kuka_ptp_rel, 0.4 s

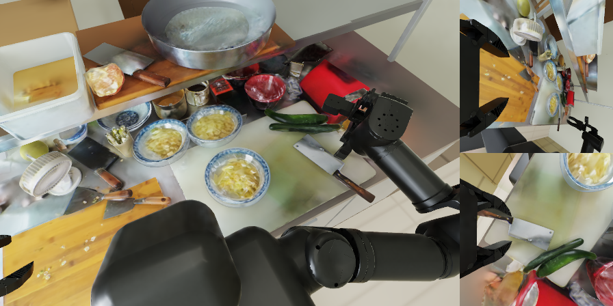R joints 62 -62 -75 -126 17 64 104, 239 -580 135, 11 1 -99, 55 -83 6, 62. L joints 31 53 61 -138 38 51 -77, 319 323 195, 39 -72 -57, -88 -47 0, 94. Camera -20 -46 819, 50 -24 -83, -44 -90 0

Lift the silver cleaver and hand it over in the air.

R: PTP_REL {A1 13.14, A2 0.87, A3 -7.34, A4 -2.90, A5 -2.82, A6 15.03, A7 0.00}
R: GRIP(61.6)
